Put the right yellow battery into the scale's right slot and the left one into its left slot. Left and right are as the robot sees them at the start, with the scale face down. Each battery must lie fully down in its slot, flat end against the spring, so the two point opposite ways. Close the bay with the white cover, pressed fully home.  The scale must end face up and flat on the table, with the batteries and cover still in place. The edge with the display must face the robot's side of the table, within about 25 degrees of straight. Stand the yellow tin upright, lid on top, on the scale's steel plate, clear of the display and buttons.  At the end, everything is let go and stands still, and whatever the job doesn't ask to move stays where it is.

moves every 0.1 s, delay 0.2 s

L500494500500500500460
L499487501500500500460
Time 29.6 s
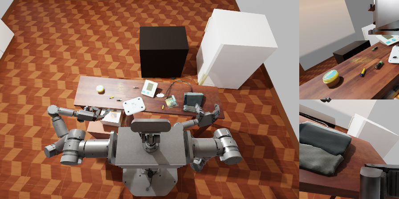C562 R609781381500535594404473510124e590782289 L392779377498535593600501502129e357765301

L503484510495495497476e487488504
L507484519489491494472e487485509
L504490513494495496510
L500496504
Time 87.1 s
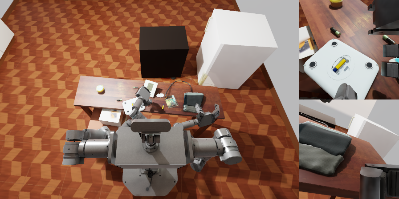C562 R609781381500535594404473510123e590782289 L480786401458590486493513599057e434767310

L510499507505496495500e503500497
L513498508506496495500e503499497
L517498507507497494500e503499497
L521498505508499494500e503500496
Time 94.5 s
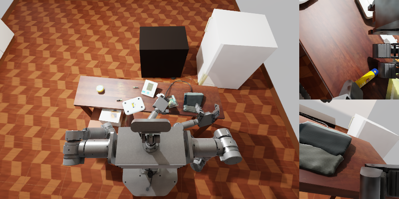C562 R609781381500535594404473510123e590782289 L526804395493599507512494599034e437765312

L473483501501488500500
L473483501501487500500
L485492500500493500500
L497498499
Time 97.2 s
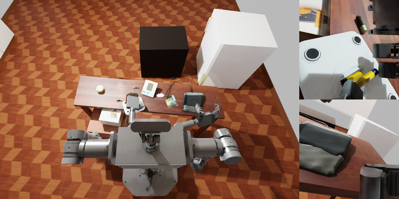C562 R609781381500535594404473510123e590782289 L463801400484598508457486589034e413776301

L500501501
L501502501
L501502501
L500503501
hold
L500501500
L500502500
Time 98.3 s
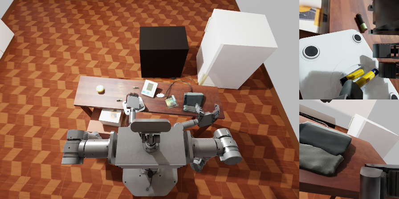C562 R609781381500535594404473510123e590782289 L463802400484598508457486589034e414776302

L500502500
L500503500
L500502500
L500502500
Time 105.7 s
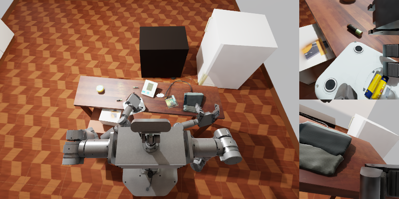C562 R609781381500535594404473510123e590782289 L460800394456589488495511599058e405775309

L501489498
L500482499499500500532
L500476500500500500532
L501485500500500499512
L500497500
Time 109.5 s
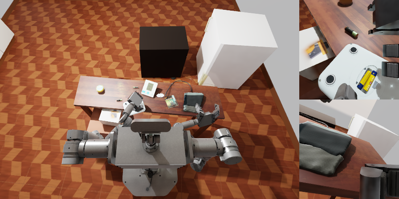C562 R609781381500535594404473510123e590782289 L464794392456589486497515599057e416775304

L497502499
L497502499
L498501499
L499502499
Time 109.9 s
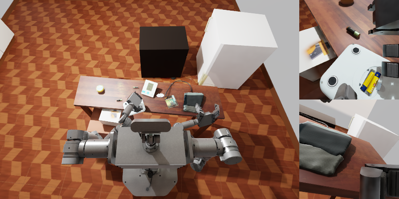C562 R609781381500535594404473510123e590782289 L463795392456589486497515599057e414776304

L499502500
L499502500
L499502500
L499502500
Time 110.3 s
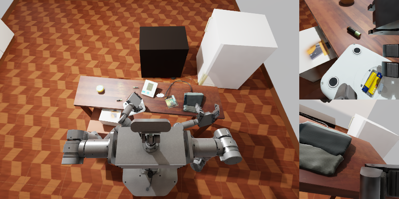C562 R609781381500535594404473510123e590782289 L462795392456589486498514599057e414776303

L499502499
L499502499e501501495
L499502500
L499502500
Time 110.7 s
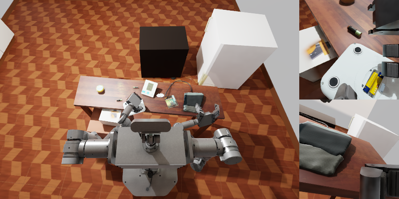C562 R609781381500535594404473510123e590782289 L461796391456589486497515599057e413776302

L499502500
L499502500
hold
hold
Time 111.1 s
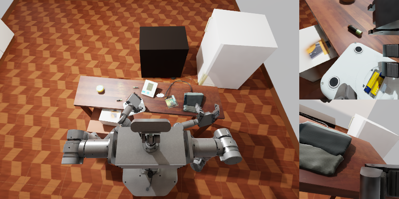C562 R609781381500535594404473510123e590782289 L461797391456589486497515599057e413777301

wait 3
L500503500
L501505501
L501503501
L500503500
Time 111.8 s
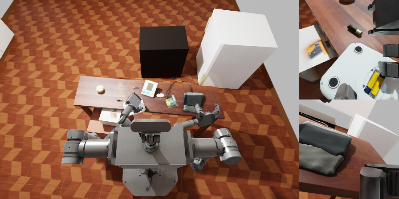C562 R609781381500535594404473510123e590782289 L461798391456589486498514599057e413777301

L500504500
L500503500
L500502500
L500503500
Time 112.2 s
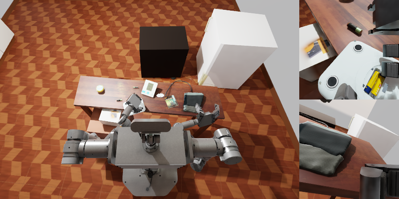C562 R609781381500535594404473510123e590782289 L462799392456589486498514599057e413777301

L500502500
L500502499
L500503499
L501503499
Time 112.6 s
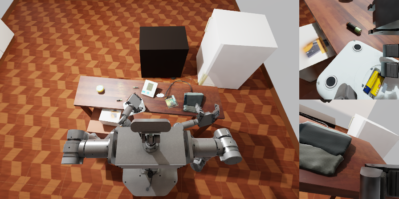C562 R609781381500535594404473510123e590782289 L462799392457589487498513599056e413777300

L501502499
L500502498
L500502498
L500502498
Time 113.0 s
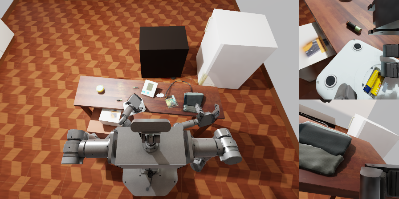C562 R609781381500535594404473510123e590782289 L462800392457589487498513599056e413777300

L500502499
L500503498
L500503498
L500502499
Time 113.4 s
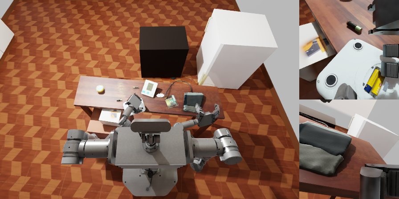C562 R609781381500535594404473510123e590782289 L462800392456589488498513599056e413777299

L501502498
L501504498
L500504498
L500503498
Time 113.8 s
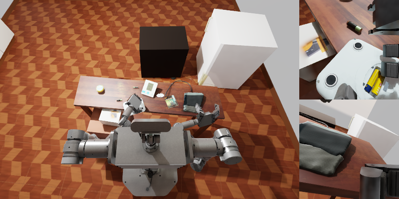C562 R609781381500535594404473510123e590782289 L462800392456589488498512599056e413777299

L500503498
L500503498
L500502498
L500502499
L500503499
L500502498
L500502498
L500503498
L500503498
L500502498
L500502499
L500503499
L500496498
L500488498
L501480498
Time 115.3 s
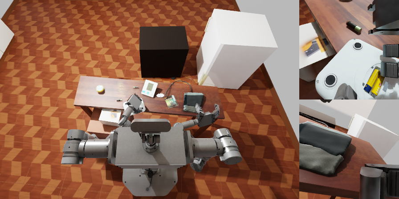C562 R609781381500535594404473510123e590782289 L462800391456589488498513599057e413777299

L500473500
L510473504500500500532
L521477508500500500532
L514487506500500499513
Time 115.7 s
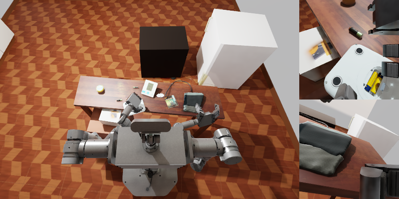C562 R609781381500535594404473510123e590782289 L463791391456589486497515599076e416776303

L503496501
hold
hold
L508499504e509497502
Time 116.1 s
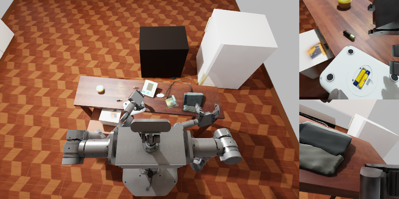C562 R609781381500535594404473510123e590782289 L467788392457589486498514599087e421774306

L527497511e527490505
L542493514e539483507
L536491511e532484505
L516495504e514493502
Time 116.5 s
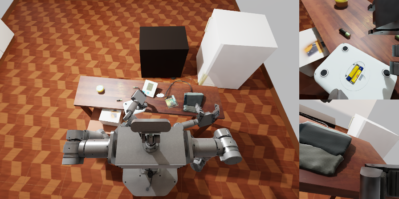C562 R609781381500535594404473510123e590782289 L474787395456589485497515599087e427772307

L503498501
hold
hold
hold
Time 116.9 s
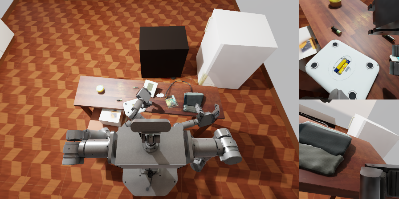C562 R609781381500535594404473510123e590782289 L481785397457589486498514599087e434768308

hold
L495502496500500500479
L491504493500500500479
L489506493500500501507
L489506493
L490506492
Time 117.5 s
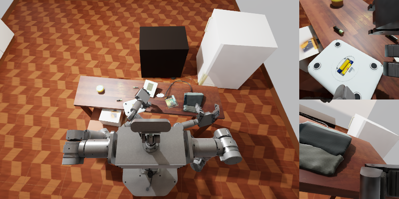C562 R609781381500535594404473510123e590782289 L479786396457589486498514599064e432769307

L490505492
L489505493
L490505493
L490506493500500500493
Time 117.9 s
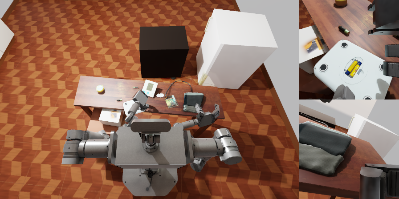C562 R609781381500535594404473510123e590782289 L474789392457589486497514599064e427772303

L490506493500500500493
L490506493
L491505493
L492505494
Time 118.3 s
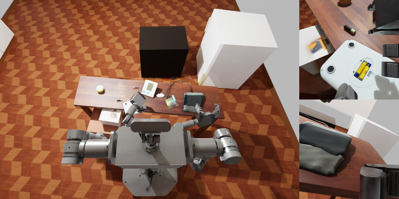C562 R609781381500535594404473510123e590782289 L469791389456589486497514599056e423775300

L493505495
L493504495
L494503495
L495503496
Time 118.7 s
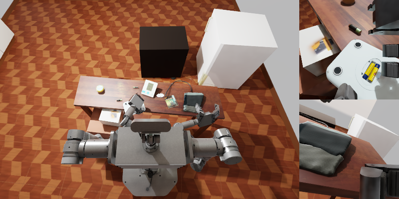C562 R609781381500535594404473510123e590782289 L466793386456589486497514599056e420776298

L495503497
L496503497
L496502497
L498501499
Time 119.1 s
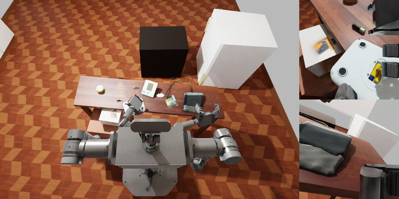C562 R609781381500535594404473510123e590782289 L464794385456589486497514599056e417777296

L499502499
L498503498
L498503499
L498503499
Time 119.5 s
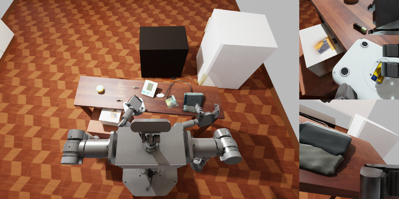C562 R609781381500535594404473510123e590782289 L463795384456589486497514599056e416777295

L498502499
L498502499
L499502499
L499502499
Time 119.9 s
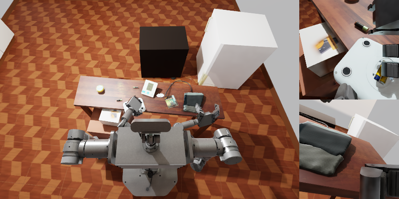C562 R609781381500535594404473510123e590782289 L462796384456589486498514599056e415777294

L499502499
L499502499
L499502499
L498502500
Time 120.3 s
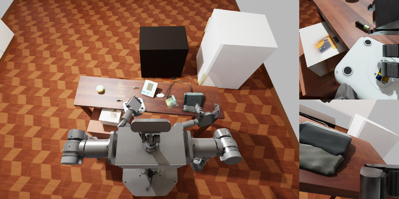C562 R609781381500535594404473510123e590782289 L462797383456589486498514599056e414778293

L499502500
L499502499
L499502499
L499502499
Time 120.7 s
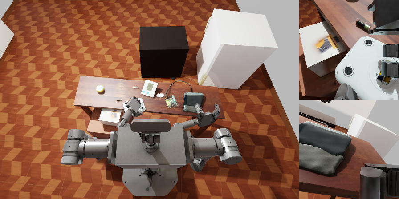C562 R609781381500535594404473510123e590782289 L461798383456589486498514599056e414778293

hold
hold
hold
hold
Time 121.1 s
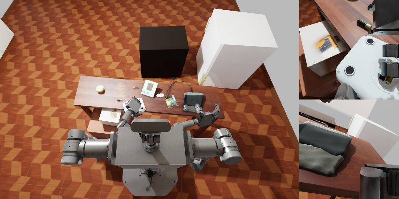C562 R609781381500535594404473510123e590782289 L461798383456589486498514599056e413778292

L500501500
L501503501
L500503501
L500503500
L501503500
L500503501
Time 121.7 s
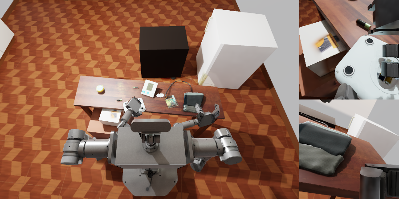C562 R609781381500535594404473510123e590782289 L461799383456589486498514599056e413778292

L500503501
L500502500
L500502500
L500503500
